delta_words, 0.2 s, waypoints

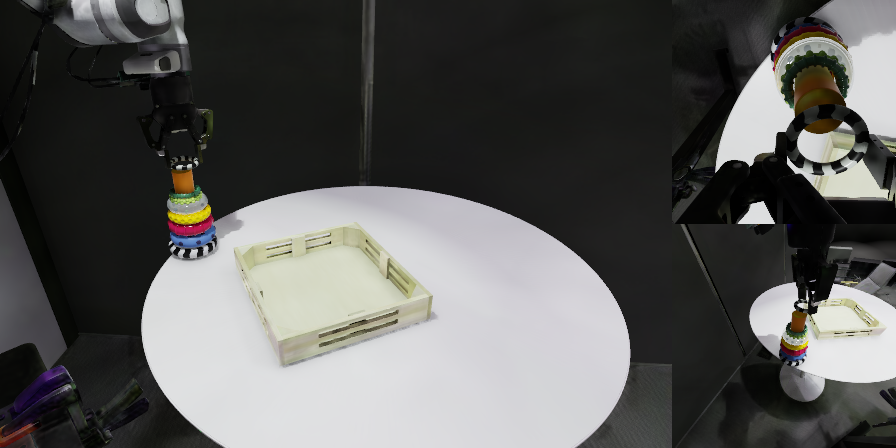R -305 308 841, 4 99 -12, 84 3 55, 59. Camera 522, 0 47 88, 100 0 0

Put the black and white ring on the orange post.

R left 9 down 1 away 10 tipnear 1 cw 2 tipright 1 close 19
